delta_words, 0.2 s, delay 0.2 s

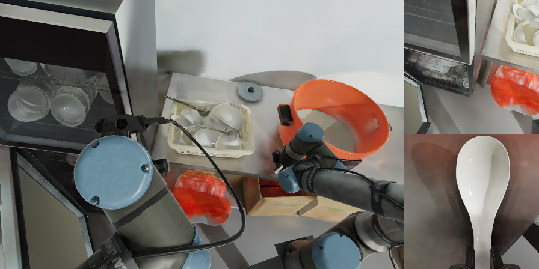R 446 905 462, 5 100 3, 59 0 -81, 16. L -101 502 240, -11 89 45, 98 1 22, 88. Camera 932, 9 82 57, 99 -11 0

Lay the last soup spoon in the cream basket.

R left 8 up 27 away 5 tipaway 0 close 16
